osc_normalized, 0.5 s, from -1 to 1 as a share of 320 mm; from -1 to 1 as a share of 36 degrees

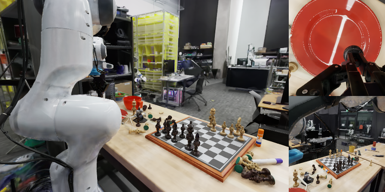R 331 508 151, 0 -1 -100, -45 89 -1, 14. Camera -99 -388 398, 64 72 -25, 75 -66 0

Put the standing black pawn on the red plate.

[0.005, 0.014, -0.204, 0.000, 0.000, 0.000, 1.00]
